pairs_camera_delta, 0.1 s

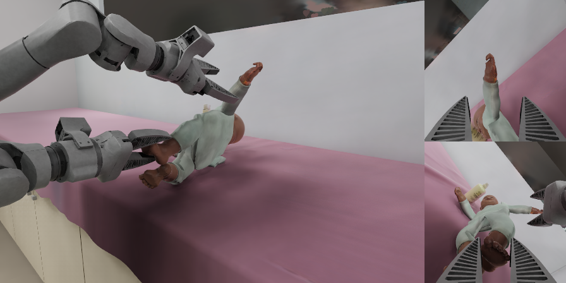R -123 11 721, 58 -10 81, 51 -73 -45, 55. L 32 -150 834, 62 10 78, 44 77 -45, 98. Camera 275, 0 -98 -20

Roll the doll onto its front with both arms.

R: rotation rx=+0.1 ry=+0.0 rz=+0.0 grip=-40 | L: position x=+14 y=-3 z=+26 rotation rx=-3.0 ry=-1.6 rz=+0.6 grip=+2
